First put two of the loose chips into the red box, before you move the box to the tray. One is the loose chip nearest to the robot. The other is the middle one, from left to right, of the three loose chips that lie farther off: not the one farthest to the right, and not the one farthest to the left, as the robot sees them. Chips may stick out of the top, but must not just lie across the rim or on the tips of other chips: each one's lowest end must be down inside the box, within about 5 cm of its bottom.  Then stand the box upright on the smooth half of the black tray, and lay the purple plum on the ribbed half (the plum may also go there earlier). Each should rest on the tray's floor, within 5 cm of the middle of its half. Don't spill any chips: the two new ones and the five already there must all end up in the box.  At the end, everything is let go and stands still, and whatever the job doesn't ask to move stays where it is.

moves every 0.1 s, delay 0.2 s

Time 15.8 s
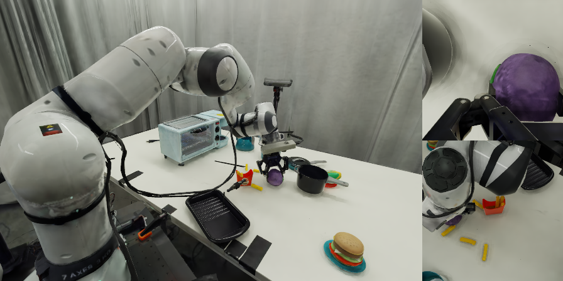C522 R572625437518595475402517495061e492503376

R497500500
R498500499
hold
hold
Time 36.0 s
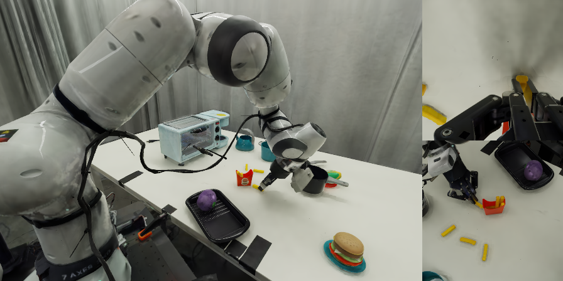C522 R554625425464588532433500426011e502490351

R511460489492494476490
R507455490491494475490
R501452492490494475490
R498451494490494475490
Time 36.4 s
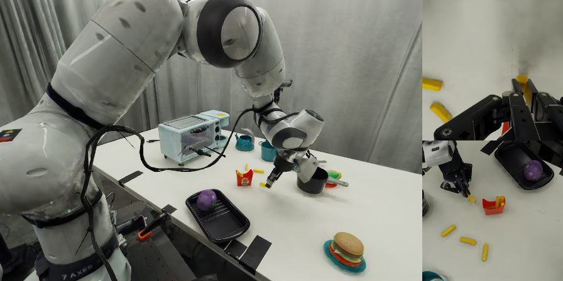C522 R561615421484596523439509421011e495481352

R493451497490494476490
R489452501491494476490
R484454505491494476490
R481456508491493477490
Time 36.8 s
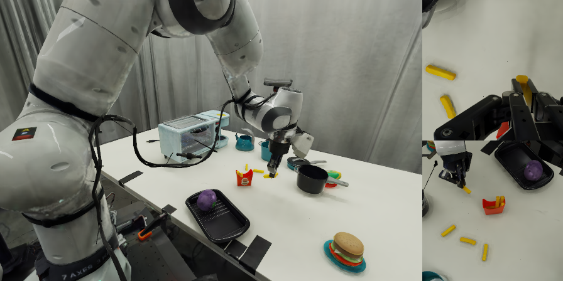C522 R562603421504599512446512417011e484471354

R477460512490493477490
R475462515490494478490
R472467519491494478490
R469471522491494479490
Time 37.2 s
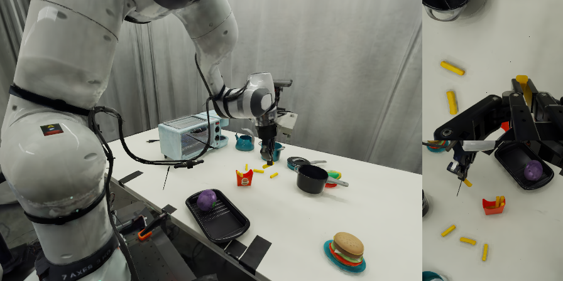C522 R557589424531595499457513411011e470464357

R466479523489494480490
R465486524488494481490
R469500523488495481490
R475510520489495482490
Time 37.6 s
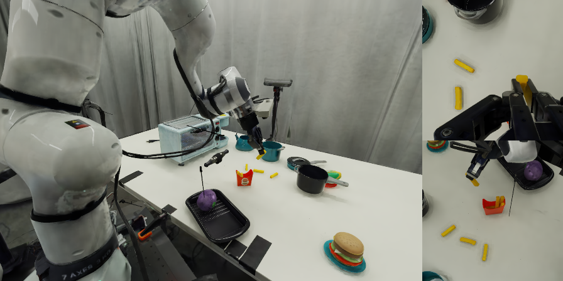C522 R549583431551585490465510407011e460461360

R483515516491496486490
R491521512492497488490
R497521510492498490490
R500520509493498491490
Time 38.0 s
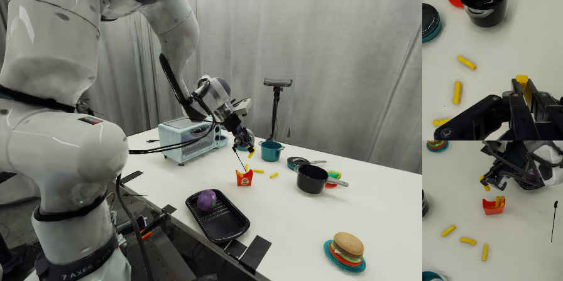C522 R542586434563576485469506405011e456463365

R500518510494497492490
R499515511496497494490
R499514510496498495490
R499513509496498495490
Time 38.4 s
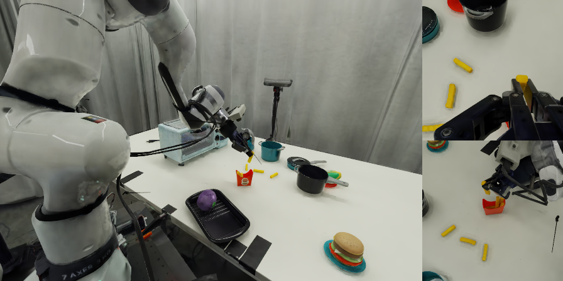C522 R543590435569570480471502404011e455467371

R499513508496498495490
R498513508497498495490
R497511508498498497490
R497509508499498498490
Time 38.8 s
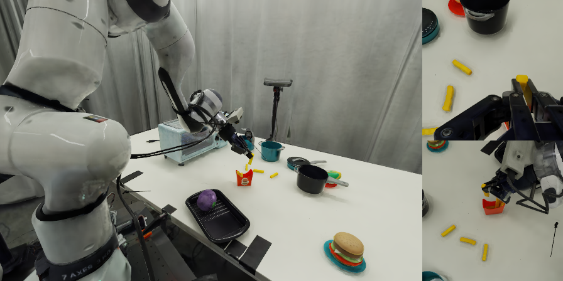C522 R543592435572566478471500404011e454468373

R497507507
R498506507
R497506507
R497506507
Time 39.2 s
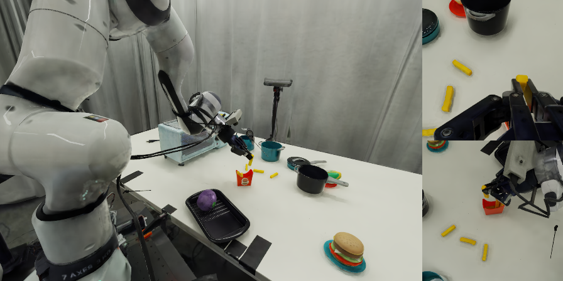C522 R543593435573565478471500404011e454470375

R496506506
R497505504
R498503503
R499501502
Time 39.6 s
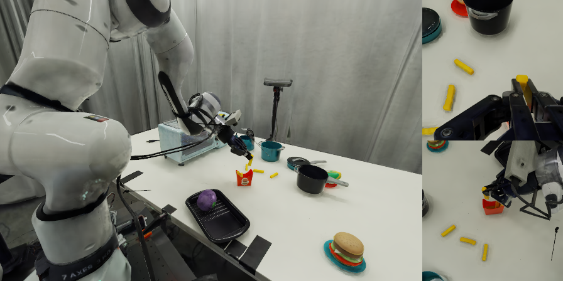C522 R543594436574564479473500404011e454470376

hold
hold
hold
hold
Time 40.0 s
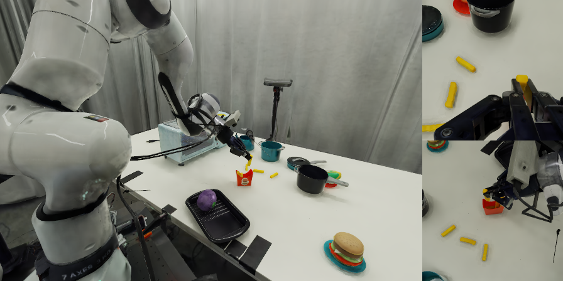C522 R542594437574564479473500404011e454471376

hold
hold
hold
hold
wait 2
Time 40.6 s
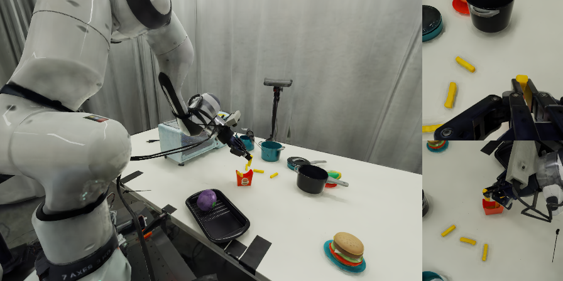C522 R542595437574564479473500404011e454471376

hold
R500506499498500500490
R501513498496500501490
R501522498497500501490
R502527499
R503526501
R503524503
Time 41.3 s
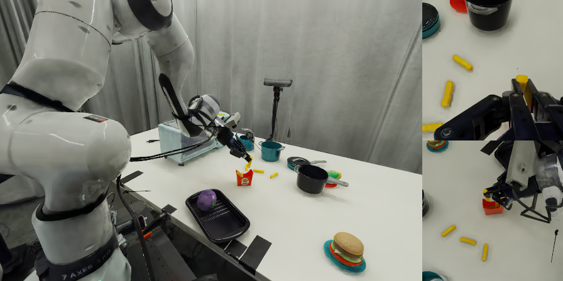C522 R542599435573564477472497404011e454473378

R502522504
R502520505
R502518505
R502517505
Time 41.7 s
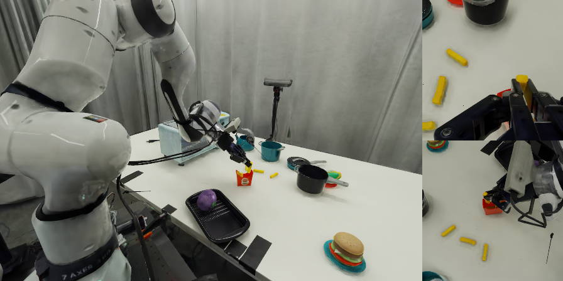C522 R542603435573564476472496404011e455475380

R502516506
R502515505
R502514505
R502513505
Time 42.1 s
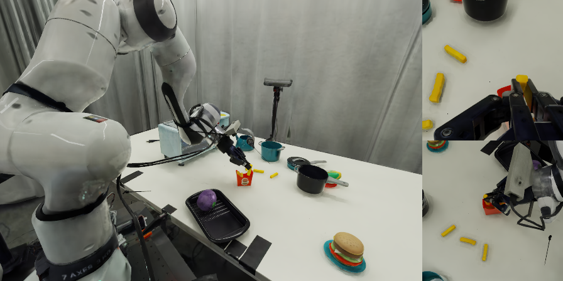C522 R542605435573563476472496404011e455477382

R502512505
R502510505
R501509505501499501528
R501508505501499501528
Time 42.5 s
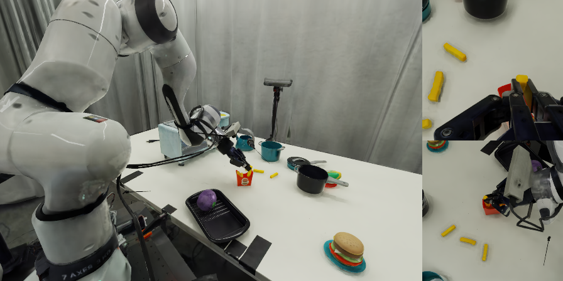C522 R542607435573563476472496404011e456478382

R501508505501499501526
R501507504501499501518
R501505502501499501509
R501502501
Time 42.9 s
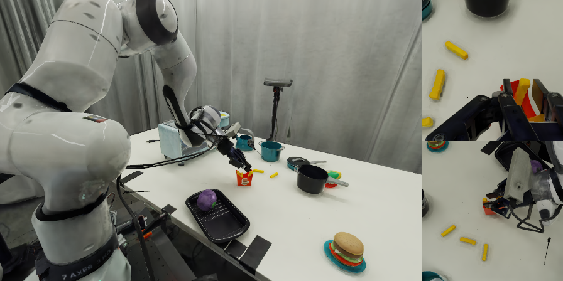C522 R542608436573564477472496404038e456479383

hold
hold
hold
hold
